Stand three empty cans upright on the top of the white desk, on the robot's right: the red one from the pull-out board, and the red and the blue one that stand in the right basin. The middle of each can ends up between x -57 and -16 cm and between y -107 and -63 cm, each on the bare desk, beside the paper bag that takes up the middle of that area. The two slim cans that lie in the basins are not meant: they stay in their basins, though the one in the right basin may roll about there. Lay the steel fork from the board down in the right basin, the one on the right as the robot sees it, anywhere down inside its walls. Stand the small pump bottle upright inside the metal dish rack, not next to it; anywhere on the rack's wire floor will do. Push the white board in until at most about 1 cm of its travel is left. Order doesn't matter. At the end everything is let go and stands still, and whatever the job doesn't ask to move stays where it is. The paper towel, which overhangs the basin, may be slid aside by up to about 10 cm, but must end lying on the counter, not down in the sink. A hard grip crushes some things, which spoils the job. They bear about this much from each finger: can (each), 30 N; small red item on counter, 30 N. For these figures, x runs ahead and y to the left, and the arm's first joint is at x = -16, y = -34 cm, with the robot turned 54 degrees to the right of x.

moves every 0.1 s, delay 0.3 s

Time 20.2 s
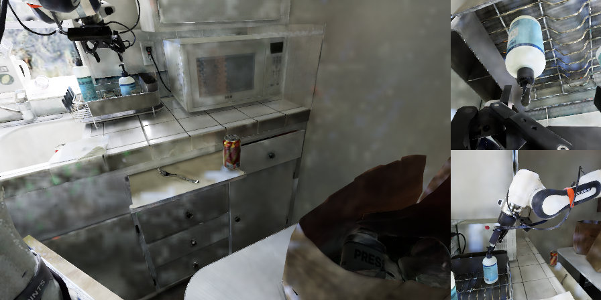C529 R380531495494589546401499489088e420474352

R471511469497513499500
R471514470497513499500
R472516472498513499500
R472518475498513498500
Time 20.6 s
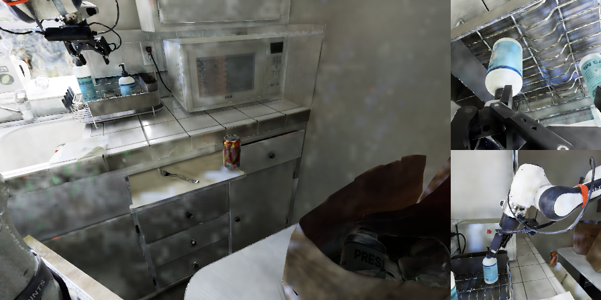C529 R370533486497591542400498498088e416470348

R472520477498514498500
R472521479499514497500
R481515486500511497500
R481517488500511497500
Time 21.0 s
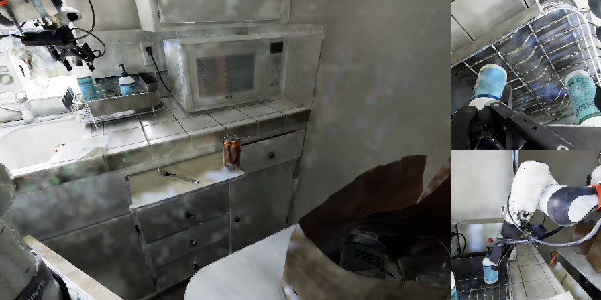C529 R358538477500593537400497508088e411469346

R480519489500511498500
R474524488500512498500
R479521492501510498500
R476525494500510499500
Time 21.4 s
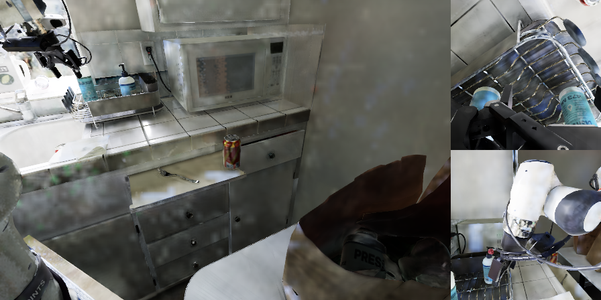C529 R349543470504594533402498518088e407469346

R475528495500511499500
R471532495499512499500
R477526499500510499500
R475528502500510499500
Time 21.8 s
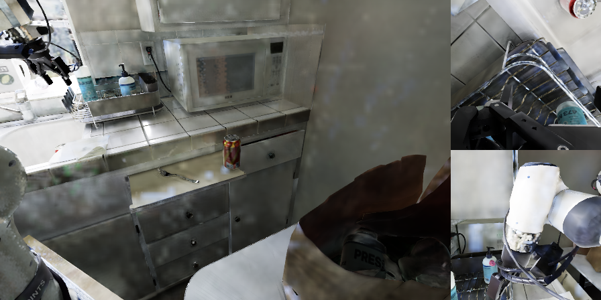C529 R342548465507595529403499526088e403470347

R474530504500511499500
R471535505499512499500
R476529507500509499500
R476532509500509500500
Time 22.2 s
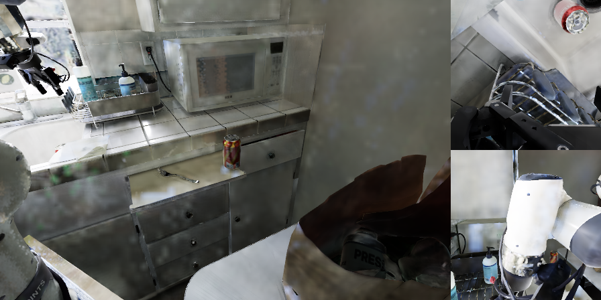C529 R334556461510596525406501534088e400473350

R476535511500511500500
R475540512500512499500
R479533512501510499500
R478537513500510499500
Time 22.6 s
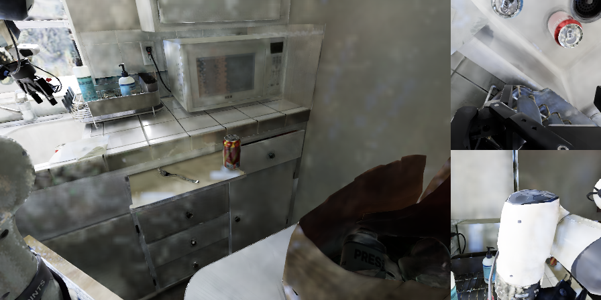C529 R327565458511597521409502541088e395478354

R478539513500511499500
R477544514500512499500
R481536514501509499500
R482539514501506499500
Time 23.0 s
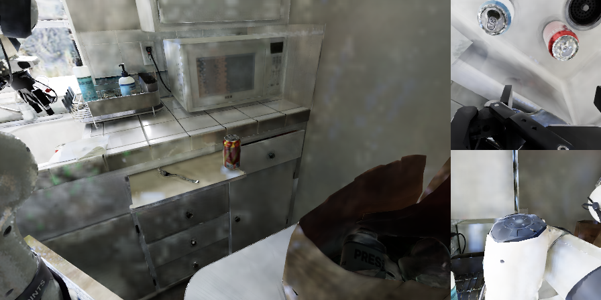C529 R322574458513598517413503549088e390485359

R484542515502505498500
R484545515503504498500
R487536514504503498500
R489535514504503499500
